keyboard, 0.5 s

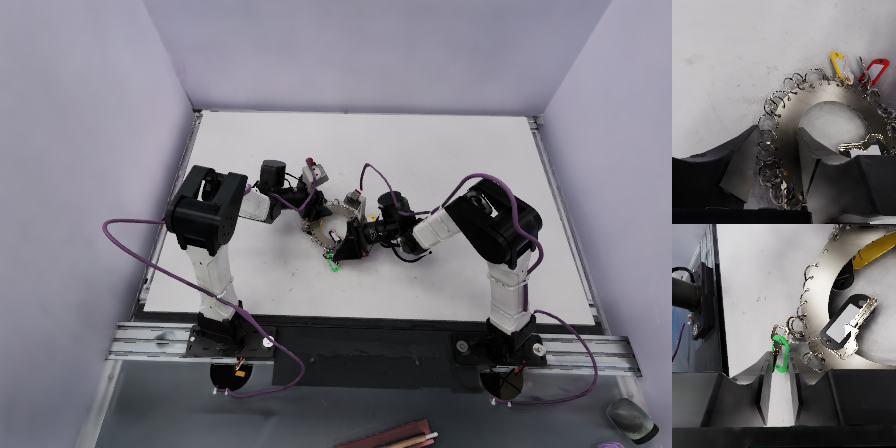R -11 847 411, -93 36 -2, 25 69 69, 19. L -44 846 563, 84 41 34, 41 -9 -91, 42. Camera 880, -2 86 51, 100 2 0

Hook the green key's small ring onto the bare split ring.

R> d11 r9 x1 L> x10
